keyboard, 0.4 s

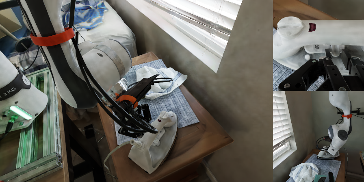R -20 483 236, 48 79 -38, -62 0 -79, 26. Camera 551, -9 74 67, 99 12 0

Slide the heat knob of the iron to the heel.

> a27 r48 w22 x1
